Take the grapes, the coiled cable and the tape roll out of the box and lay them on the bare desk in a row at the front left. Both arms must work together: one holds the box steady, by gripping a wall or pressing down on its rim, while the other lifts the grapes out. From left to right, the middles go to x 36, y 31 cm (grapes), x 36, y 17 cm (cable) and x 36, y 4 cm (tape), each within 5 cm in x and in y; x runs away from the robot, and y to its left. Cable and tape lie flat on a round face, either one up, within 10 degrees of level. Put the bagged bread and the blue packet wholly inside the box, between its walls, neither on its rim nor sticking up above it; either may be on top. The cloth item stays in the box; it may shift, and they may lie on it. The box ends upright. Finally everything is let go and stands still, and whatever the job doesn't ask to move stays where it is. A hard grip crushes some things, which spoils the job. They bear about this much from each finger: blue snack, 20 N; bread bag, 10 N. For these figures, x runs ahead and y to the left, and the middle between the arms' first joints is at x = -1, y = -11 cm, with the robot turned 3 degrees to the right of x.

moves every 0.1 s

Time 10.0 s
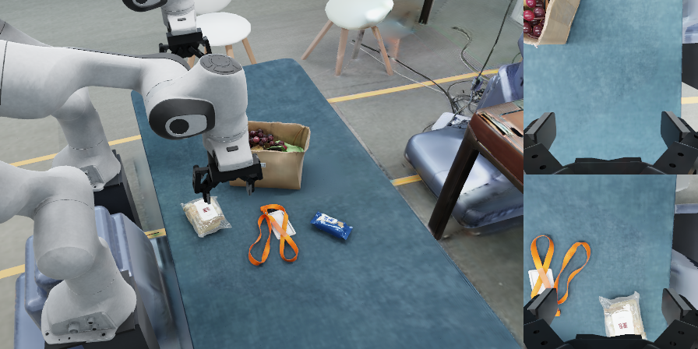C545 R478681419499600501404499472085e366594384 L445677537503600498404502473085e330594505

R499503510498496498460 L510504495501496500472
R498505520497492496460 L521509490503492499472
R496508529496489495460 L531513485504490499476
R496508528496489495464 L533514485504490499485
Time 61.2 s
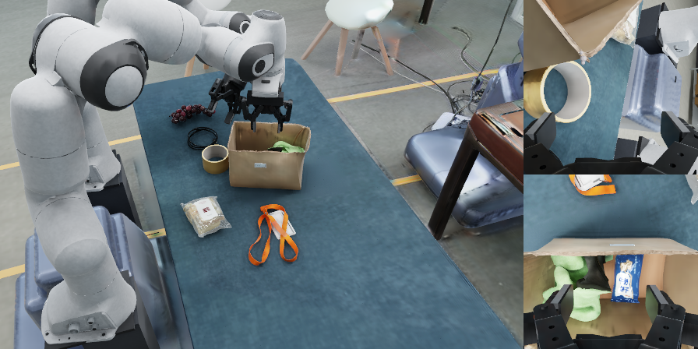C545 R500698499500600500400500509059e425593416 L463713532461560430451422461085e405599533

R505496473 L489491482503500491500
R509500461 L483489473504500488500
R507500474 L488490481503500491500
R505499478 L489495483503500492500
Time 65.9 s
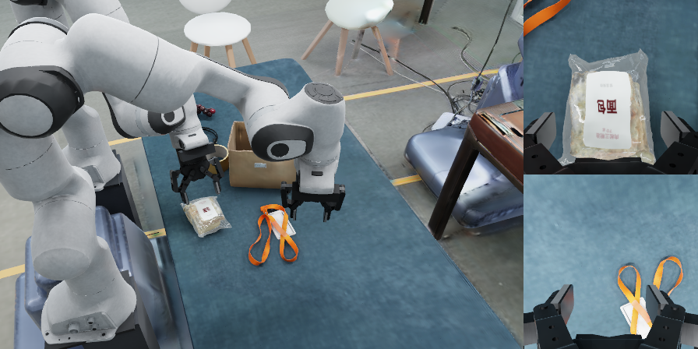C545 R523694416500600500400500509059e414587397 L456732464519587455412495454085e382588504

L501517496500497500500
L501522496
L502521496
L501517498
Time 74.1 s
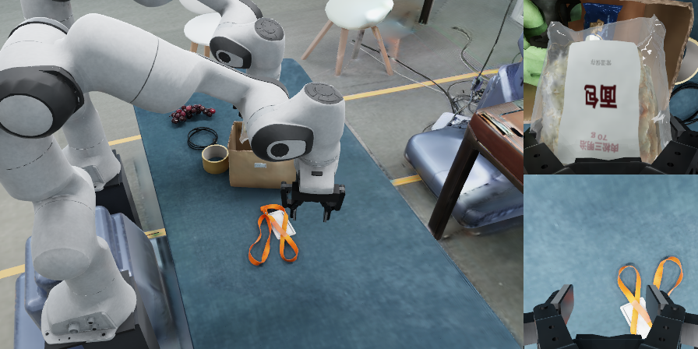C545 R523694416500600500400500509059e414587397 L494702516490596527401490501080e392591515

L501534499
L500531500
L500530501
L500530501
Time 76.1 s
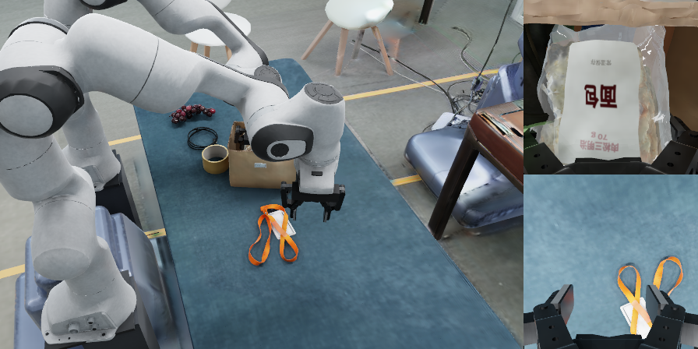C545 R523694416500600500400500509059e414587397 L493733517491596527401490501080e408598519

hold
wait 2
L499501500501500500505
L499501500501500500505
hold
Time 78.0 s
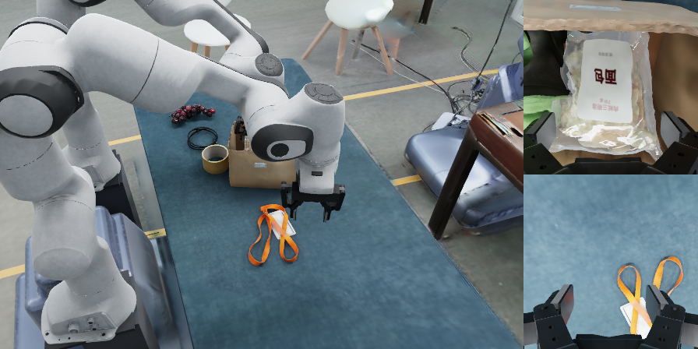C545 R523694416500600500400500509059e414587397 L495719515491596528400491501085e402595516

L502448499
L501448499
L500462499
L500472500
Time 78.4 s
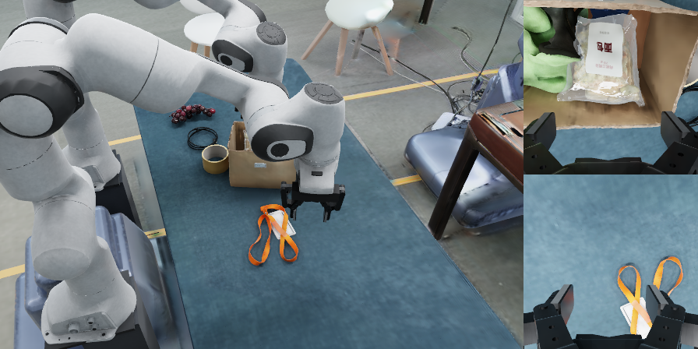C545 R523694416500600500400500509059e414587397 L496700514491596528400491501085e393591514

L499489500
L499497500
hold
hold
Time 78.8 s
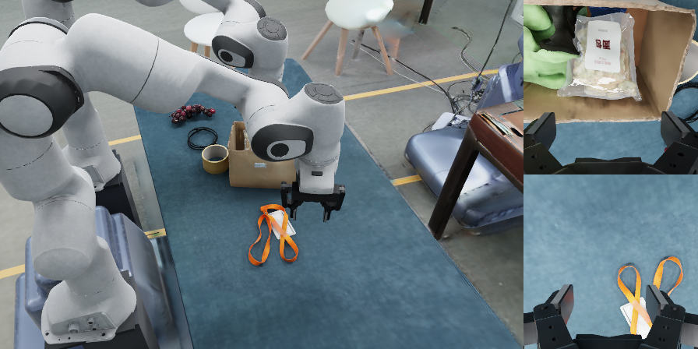C545 R523694416500600500400500509059e414587397 L496699515491596528400490501085e392591514

hold
hold
hold
hold
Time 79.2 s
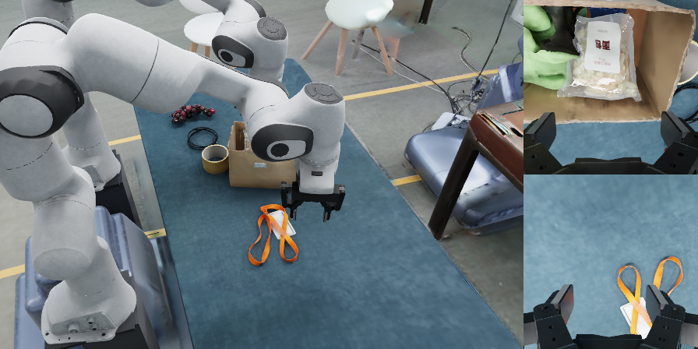C545 R523694416500600500400500509059e414587397 L496699514491596528400490501085e392591514

hold
hold
hold
hold
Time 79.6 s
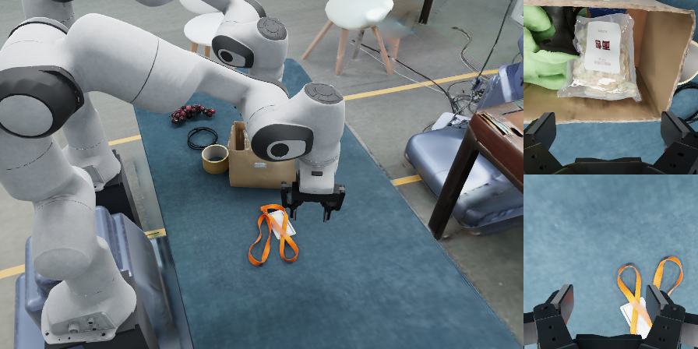C545 R523694416500600500400500509059e414587397 L496699514491596528401490501085e392591514

hold
hold
hold
hold
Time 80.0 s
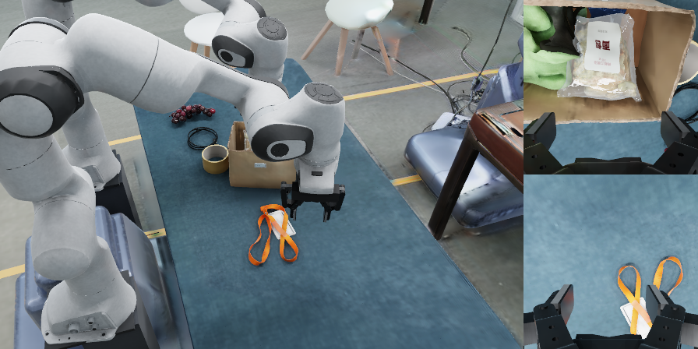C545 R523694416500600500400500509059e414587397 L496699514491596528401490501085e392591514

done
